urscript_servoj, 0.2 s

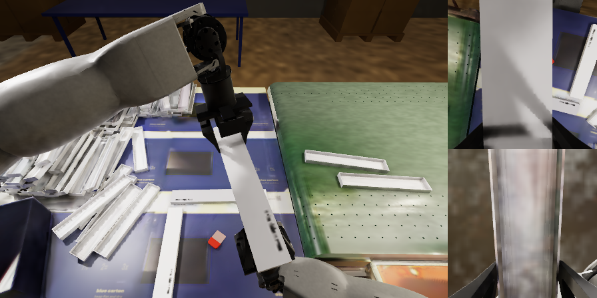R joints -24 -38 73 110 -123 -34 88, 319 -6 404, 5 18 98, -23 96 -17, 54. L joints 82 42 -73 -106 14 -12 96, 491 44 450, -20 -21 -96, -23 96 -17, 55. Torso joints -310. Base. Camera 156 59 786, 69 0 -73, 0 -100 0
servoj([-0.4111, -0.6654, 1.2809, 1.9214, -2.1470, -0.5992, 1.5322]) # right
rq_move(101) # right
servoj([1.4232, 0.7286, -1.2700, -1.8580, 0.2392, -0.2035, 1.6830]) # left
rq_move(100) # left
set_torso([-0.310])
set_base([0.000, 0.000, 0.0000])

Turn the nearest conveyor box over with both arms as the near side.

servoj([-0.3443, -0.6421, 1.2187, 1.9330, -2.1465, -0.6358, 1.5059]) # right
rq_move(116) # right
servoj([1.5006, 0.7301, -1.3540, -1.8434, 0.2865, -0.2007, 1.6572]) # left
rq_move(114) # left
set_base([0.000, 0.000, 0.0002])
